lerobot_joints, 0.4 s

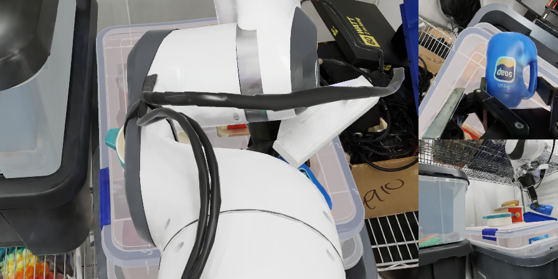R joints -6 14 -3 -93 -11 102 -43, 598 -136 333, -11 -18 -98, -61 79 -8, 72. Camera 146 -5 1009, 61 -4 -79, -6 -100 0
{"j1.pos": -5.7, "j2.pos": 13.8, "j3.pos": -2.9, "j4.pos": -93.1, "j5.pos": -10.8, "j6.pos": 102.3, "j7.pos": -43.3, "grip.pos": 81}

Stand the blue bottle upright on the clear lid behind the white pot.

{"j1.pos": -6.8, "j2.pos": -3.9, "j3.pos": -2.6, "j4.pos": -108.8, "j5.pos": 2.0, "j6.pos": 118.1, "j7.pos": -38.7, "grip.pos": 36}
